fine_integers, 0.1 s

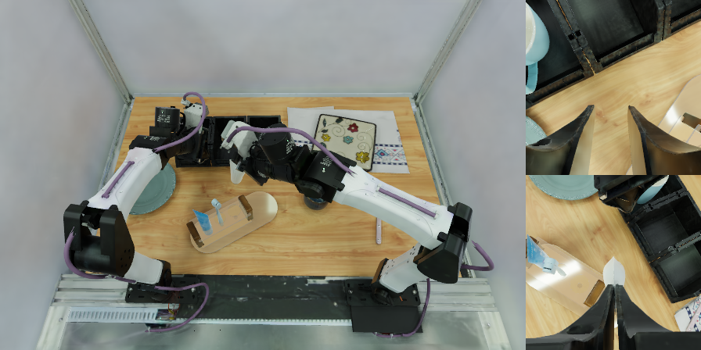R 236 74 308, 47 74 -48, 88 -43 20, 0. L 368 208 166, 60 -37 -71, -43 -90 11, 30. Camera -167 10 952, 50 2 -86, 1 -100 -1
23639,7438,30760,-19608,-13990,-13302,46,36850,20801,16632,26258,-5294,10407,3003

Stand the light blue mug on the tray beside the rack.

22498,8139,28450,-20571,-13390,-11937,0,41020,22224,17427,26806,-4278,11582,2986
